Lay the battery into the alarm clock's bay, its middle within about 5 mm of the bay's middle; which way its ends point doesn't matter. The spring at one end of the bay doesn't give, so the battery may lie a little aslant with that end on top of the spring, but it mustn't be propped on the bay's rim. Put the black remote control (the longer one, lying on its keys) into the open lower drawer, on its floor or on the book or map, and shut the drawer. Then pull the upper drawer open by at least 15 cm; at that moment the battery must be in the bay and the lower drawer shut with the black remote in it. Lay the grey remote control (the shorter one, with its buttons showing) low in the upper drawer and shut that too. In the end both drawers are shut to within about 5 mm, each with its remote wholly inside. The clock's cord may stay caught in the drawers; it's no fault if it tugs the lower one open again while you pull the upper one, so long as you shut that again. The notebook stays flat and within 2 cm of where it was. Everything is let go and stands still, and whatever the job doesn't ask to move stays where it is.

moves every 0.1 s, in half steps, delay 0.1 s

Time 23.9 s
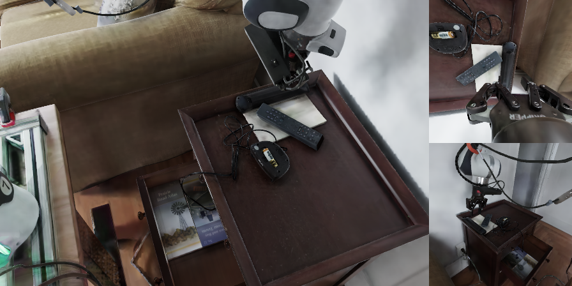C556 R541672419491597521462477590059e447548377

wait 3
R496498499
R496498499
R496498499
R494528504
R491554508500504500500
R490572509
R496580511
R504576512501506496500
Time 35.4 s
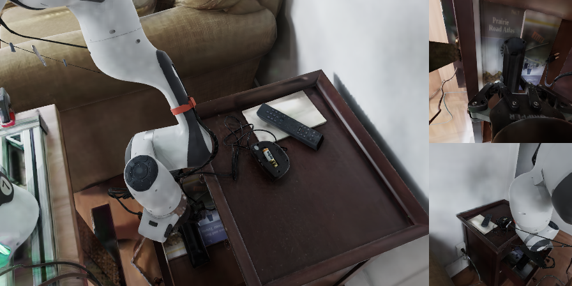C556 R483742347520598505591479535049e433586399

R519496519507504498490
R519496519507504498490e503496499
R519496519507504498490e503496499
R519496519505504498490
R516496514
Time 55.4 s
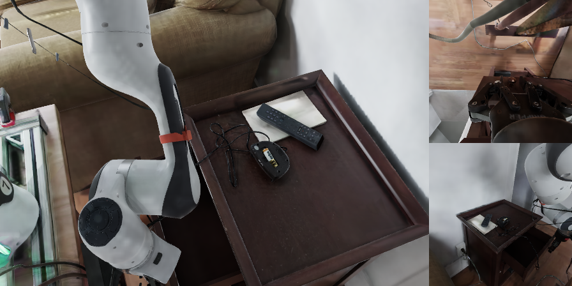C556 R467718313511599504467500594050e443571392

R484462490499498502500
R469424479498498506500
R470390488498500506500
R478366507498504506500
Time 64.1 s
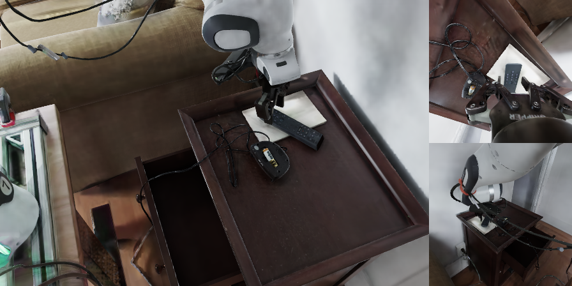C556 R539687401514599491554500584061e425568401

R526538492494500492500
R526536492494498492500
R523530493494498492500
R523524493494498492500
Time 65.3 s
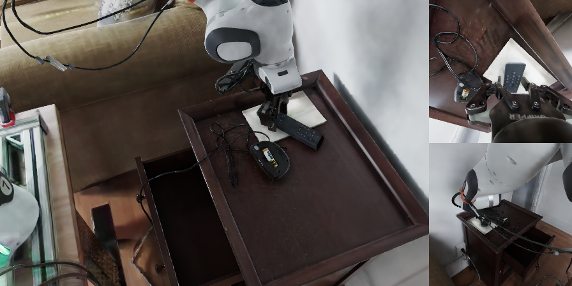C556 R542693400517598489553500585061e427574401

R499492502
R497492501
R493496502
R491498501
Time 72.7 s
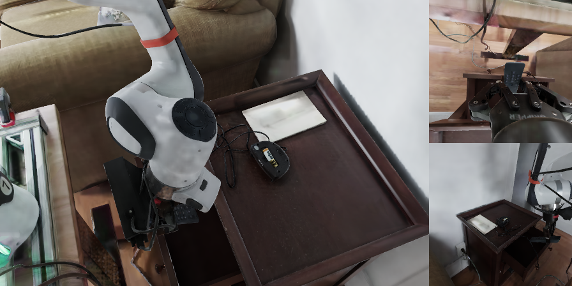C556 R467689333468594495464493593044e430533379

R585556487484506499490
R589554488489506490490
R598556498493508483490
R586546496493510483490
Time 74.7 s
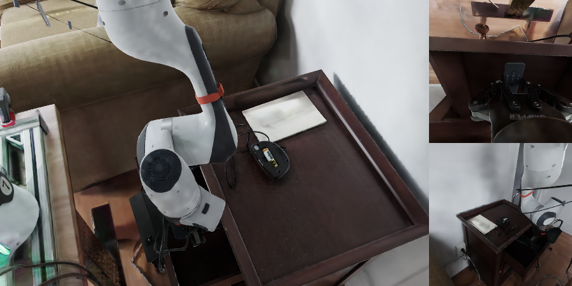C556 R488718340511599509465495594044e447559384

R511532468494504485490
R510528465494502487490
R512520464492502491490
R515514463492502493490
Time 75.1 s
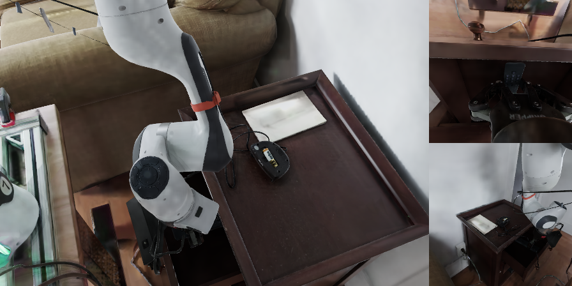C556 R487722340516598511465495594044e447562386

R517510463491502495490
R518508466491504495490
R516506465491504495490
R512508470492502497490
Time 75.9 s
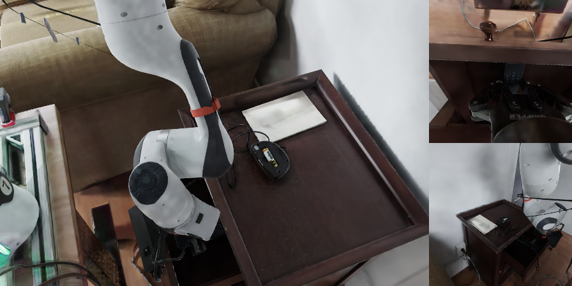C556 R490723336519598507466500594044e446566388

hold
hold
hold
R497498501502502501514
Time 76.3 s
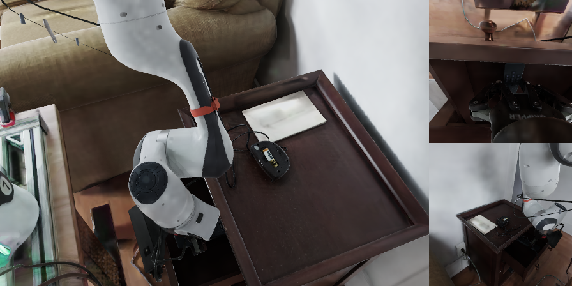C556 R490723336519598507465500594044e446567388

R497498501502502501512
R497498501500502500512
R497498501500502500506
hold
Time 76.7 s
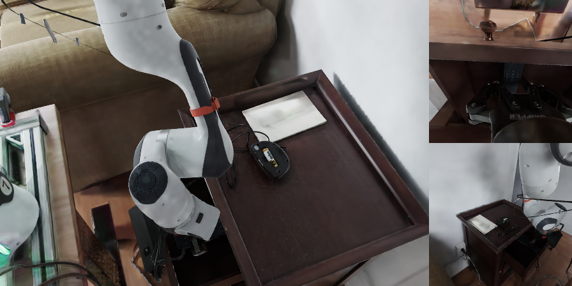C556 R490723336519598507465500594057e446567388

hold
hold
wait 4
R479460495499500504500
R460422488498500506500
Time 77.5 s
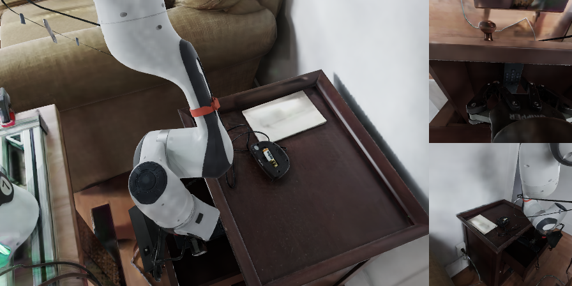C556 R489723336519598507466500594057e445566388

R444384483497500508500
R437360485499500510500
R428356488500500513495
R421360490499500515495
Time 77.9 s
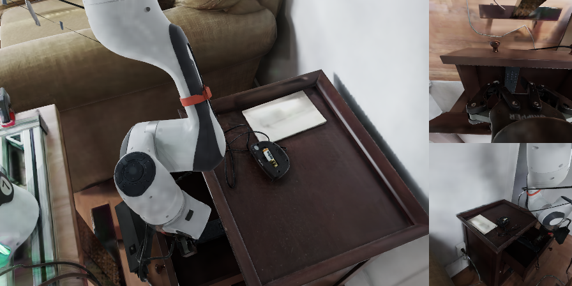C556 R483711331516599504467502594056e442555387

R411394489497500520478
R403424486497500527481
R425454489497498522484
R427472484494498523475
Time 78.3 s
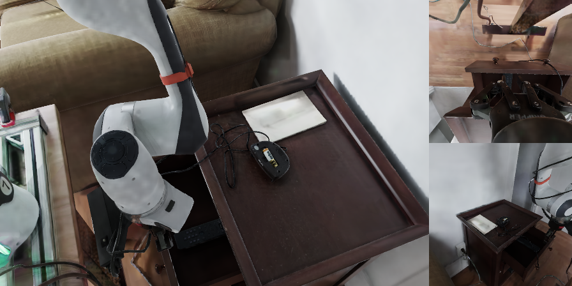C556 R470697328506600502468500595035e436538380

R426484477491498527481
R441490482492498523484
R448510484491498520481
R455526485491498520487
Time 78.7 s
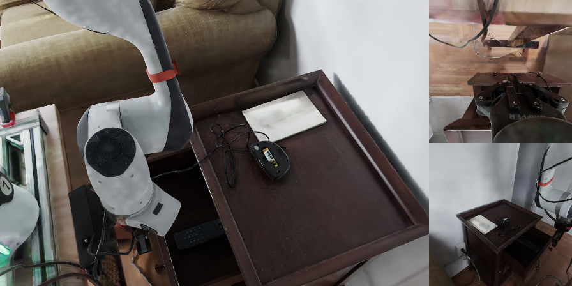C556 R459695326494600499468499595011e435535377

R475550487493498514489
R494570485492498510500
R518584489495498502500
R535592495499500496500
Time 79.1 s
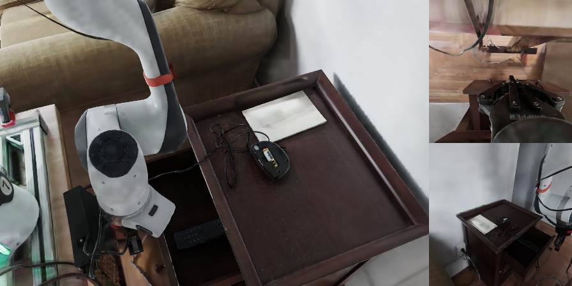C556 R454700326488599497468499595000e436539380

R561578502505498480500
R580560506509496467500
R594542511512494458500
R600528515514494452500
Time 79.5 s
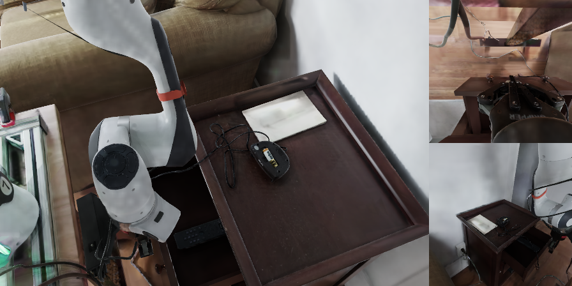C556 R461709328498600501470498595000e439549385

R608518518512492451500
R615516522513492449500
R622516527510492453500
R625518530508492458500
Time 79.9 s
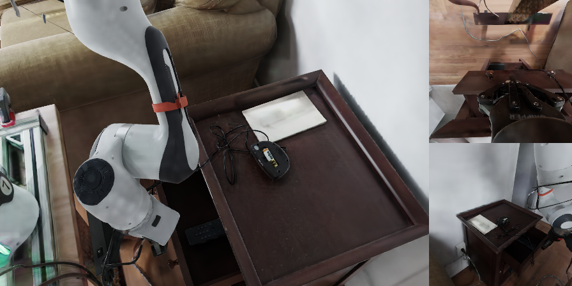C556 R472711332521597509471497596000e439554388

R604518523504490470500
R606520523505490474500
R604522523504492476500
R599520519503492478500
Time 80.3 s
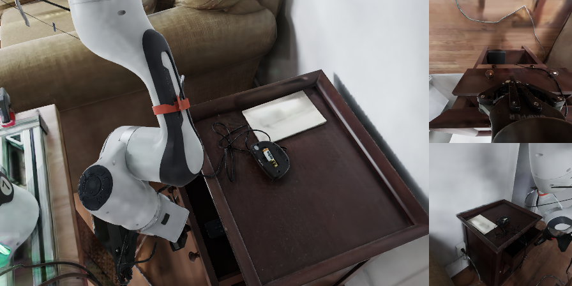C556 R484713336535593513470498595000e438559391

R592520516503492480500
R582518513499492483500
R572516512499492485500
R564514509500492487500
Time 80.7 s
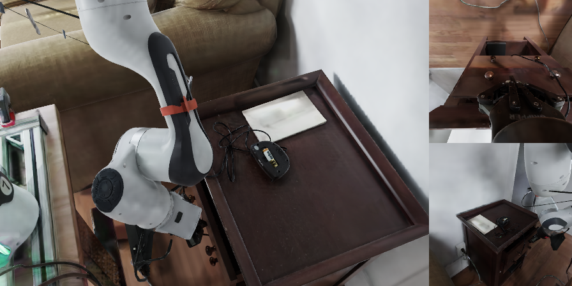C556 R494715339542590515470498595000e439563392

R553510505499492489500
R549508504499494491500
R546506503498494493500
R547506503498494493500
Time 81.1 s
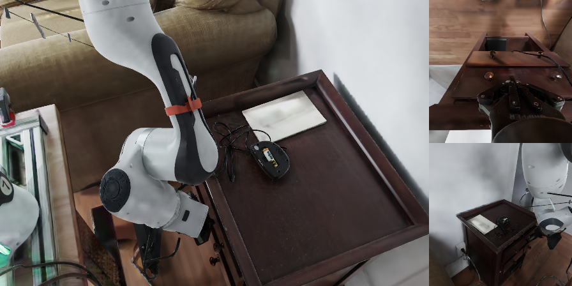C556 R498715341544588516469498595000e439565393

R547506503498494493500
R547506503498496493500
R542506502498496493500
R536506500498496495500
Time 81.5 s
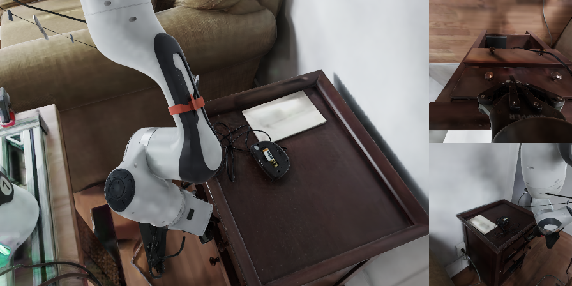C556 R501715342545588517468498595000e439566393

R532506498
R528506497
R528506497
R527506496
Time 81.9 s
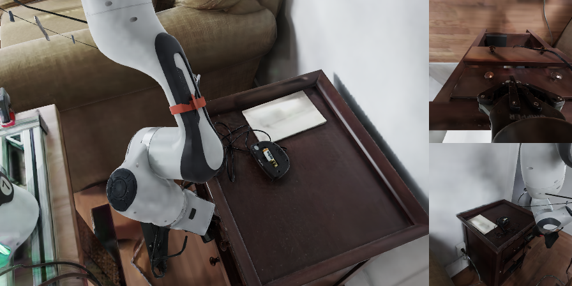C556 R502715342546587517468498595000e439566393

R525506496
R516506495
R508504494
R504502495
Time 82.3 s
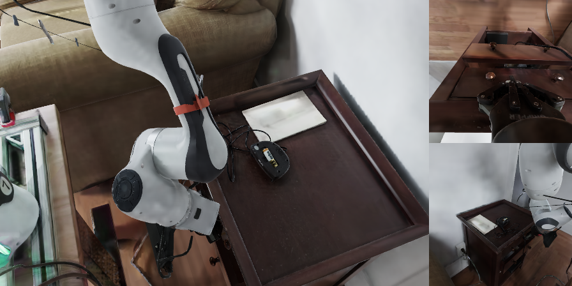C556 R505716342546587517467499594000e440568393

hold
hold
R501496503
R501496503
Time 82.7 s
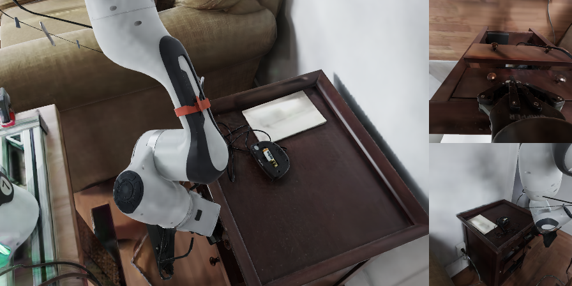C556 R505717341546587516467500594000e440569393

R501496503
R501496503
R501496503
R501496503
R501496503
R473506493501500503500
R446514484500500506500
R443516483500500506500
R419530477499500510500
R405540476498500512500
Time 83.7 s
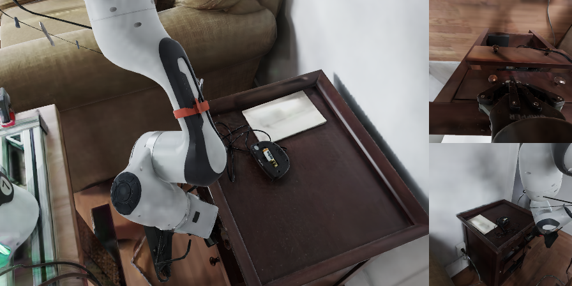C556 R503717340545588515467501594000e440569393

R416536480499500510500
R434554482499498510500
R452570486499498508500
R466584488499498508500
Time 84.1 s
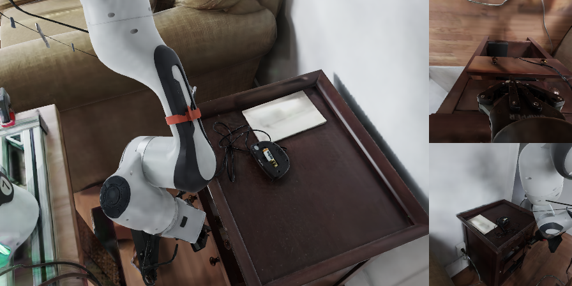C556 R495722338542590514467500594000e441571393

R476590490499500508500
R481580487499500508500
R491564489498500506500
R499546491
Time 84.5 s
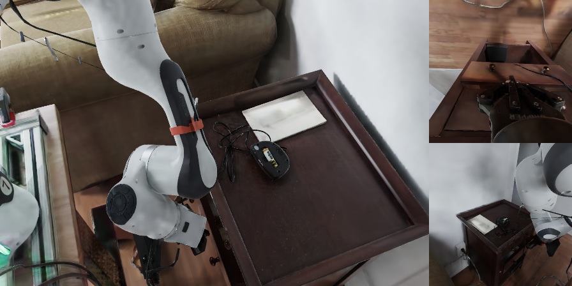C556 R494731339540591515466500594000e442579393

R500534494498504506500e508530496
R494526494498504506500e505520498
R495520496500504506500
R499516497500504506500
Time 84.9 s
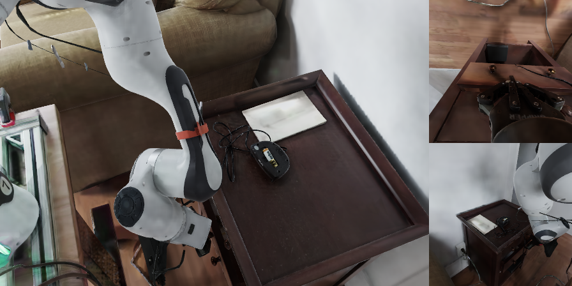C556 R497734339540591514466500594000e444582393

R498516499500502506500
R498514499500502506500
R504512501500502506500
R503512503500502506500
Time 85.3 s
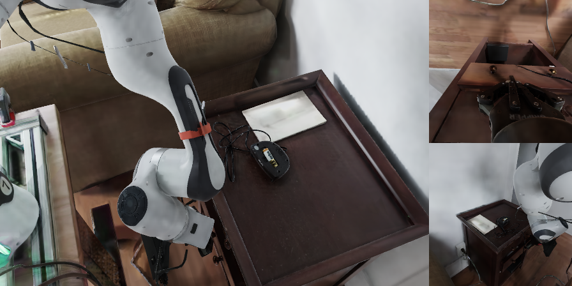C556 R498734339540591514466501594000e445582392

R503512503
R503510503
R503510503
R503510503
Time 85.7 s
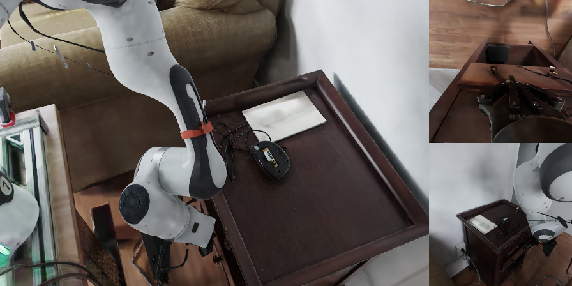C556 R498734339539591513466501594000e445582392

R503510503
R503510503
R503510503
R503510503
R503510503
R503510503
R503510503
R503510503
R503510503
R479496495
R452482486504504501500
R444478483
R426448477503502503514
R413420477503500503508
R420386486502500507520
R430362495501498511512
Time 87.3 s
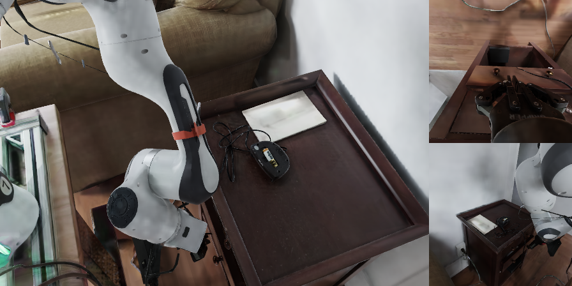C556 R493729334539591512468502595011e443577392

R439348505501498515528
R442344508501500517518e432332481
R442344508502504520531e427328467
R438348508502504520523
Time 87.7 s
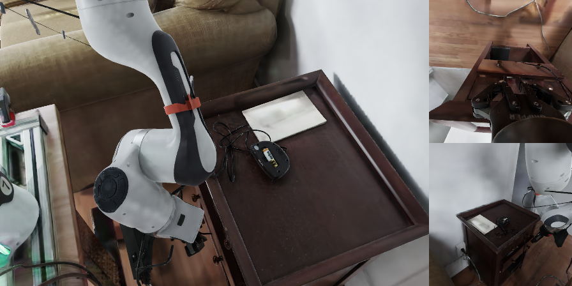C556 R491710333536593510465503594035e438559391

R435352510502504520530
R434356513502504520521
R439398517505504516512
R442440522508504513500
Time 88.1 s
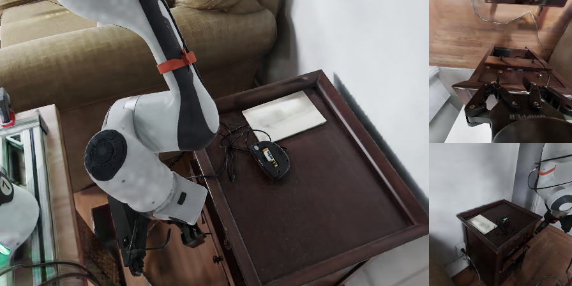C556 R490688331530595507465505594068e429539384

R445476519509504511500
R449496512505504510500
R455504508501502511500
R460506505501502511500
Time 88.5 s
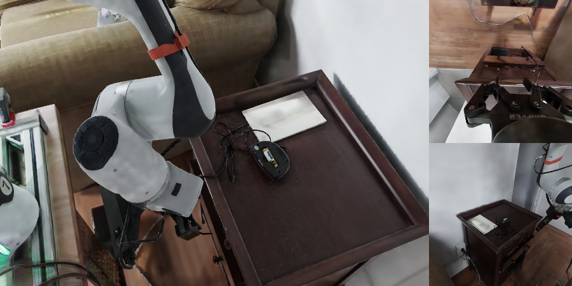C556 R487683333529595510466501594069e426529377

R468504506499502508500
R478502507
R490500505
R497500503
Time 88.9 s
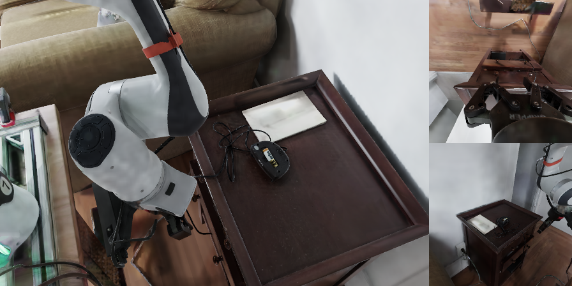C556 R483683333526596509467500594069e425529377

hold
hold
hold
hold
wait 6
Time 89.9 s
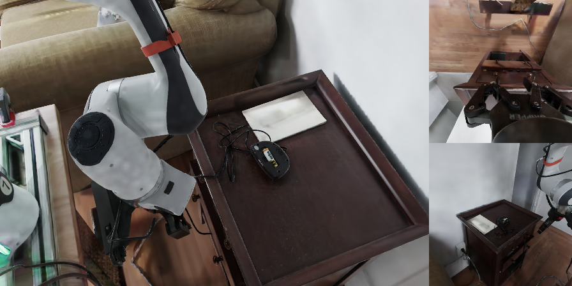C556 R483683334525596509467500595069e424529377

hold
hold
hold
hold
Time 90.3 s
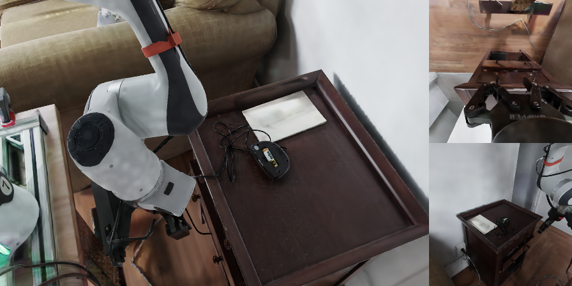C556 R483683333525596509468500595069e424529377

hold
hold
hold
hold
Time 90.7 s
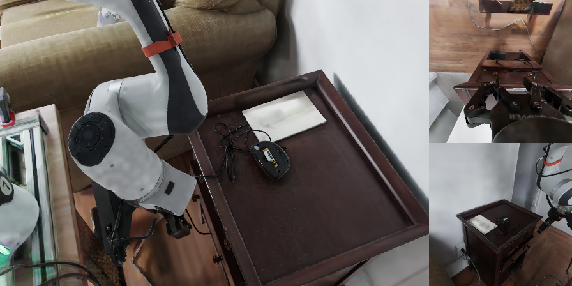C556 R483683334525596509467500595069e424529377

hold
hold
hold
hold
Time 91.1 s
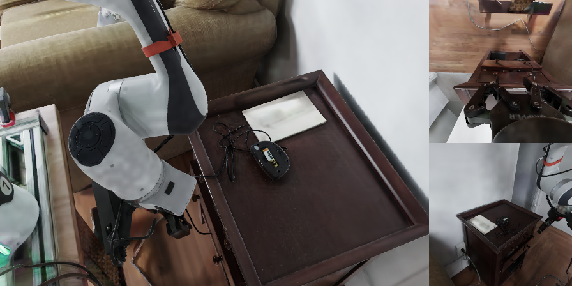C556 R483683334525596509468500595069e425529377

done
